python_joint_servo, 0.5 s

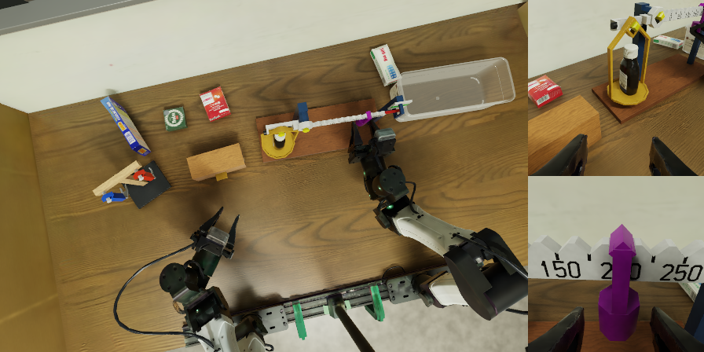R joints 19 108 39 61 21 3, 469 -158 155, 99 -5 -14, -6 -100 -3, 43. L joints 22 68 24 20 59 21, 320 230 195, 77 -60 -22, -62 -79 0, 36. Camera 330 135 935, 9 -1 -100, -22 -97 -1
right.servo_j([0.333, 1.879, 0.676, 1.069, 0.374, 0.058])
right.gripper.move(0.043)
left.servo_j([0.392, 1.183, 0.425, 0.341, 1.029, 0.364])
left.gripper.move(0.036)

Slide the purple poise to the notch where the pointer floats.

right.servo_j([0.324, 1.913, 0.713, 1.063, 0.363, 0.065])
right.gripper.move(0.042)
left.gripper.move(0.037)
